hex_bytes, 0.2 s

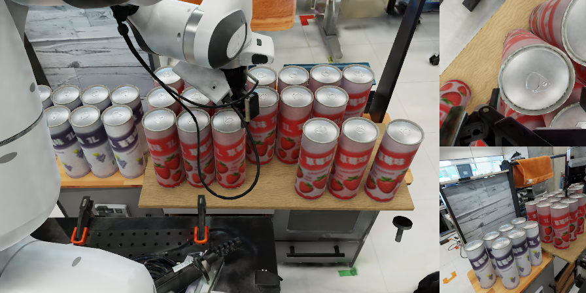R 2 633 656, 0 100 2, -68 -2 73, 88. Camera 908, -3 75 67, 100 4 0

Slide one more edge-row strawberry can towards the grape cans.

7F37EC7477EF807807001
